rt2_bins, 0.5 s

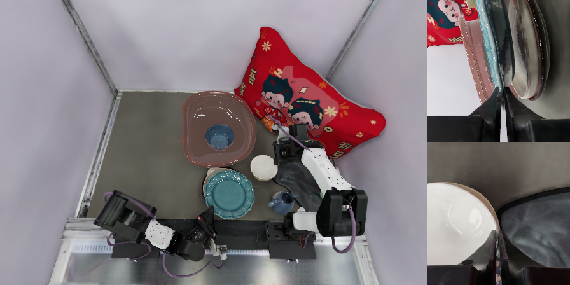R 275 -264 97, 37 25 -89, 30 -94 -13, 4. L 67 13 81, 68 -69 -26, -16 21 -96, 3. Camera -141 22 977, 50 -1 -87, 1 -100 2

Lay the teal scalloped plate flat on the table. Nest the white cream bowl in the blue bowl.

0 128 128 127 128 128 128 255 129 128 127 129 127 128 255
